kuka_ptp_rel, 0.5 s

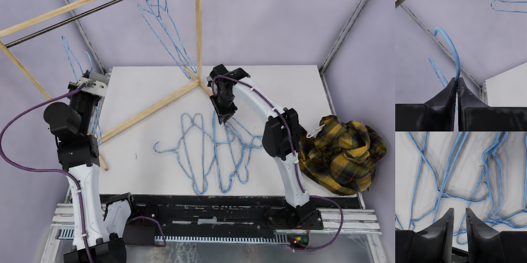R joints 31 133 126 -73 -6 9, 379 -44 103, 9 18 -98, 41 -91 -13, 17. L joints 17 48 59 2 20 34, 313 361 452, 98 -6 20, 7 -80 -60, 3. Camera -160 16 962, 49 4 -87, 3 -100 -3

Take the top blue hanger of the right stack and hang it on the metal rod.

R: PTP_REL {A1 -0.71, A2 -2.47, A3 -7.81, A4 4.62, A5 1.16, A6 -7.15}
R: GRIP(17.2)
L: PTP_REL {A1 6.38, A2 4.61, A3 5.61, A4 1.47, A5 0.69, A6 -11.57}
L: GRIP(0.0)
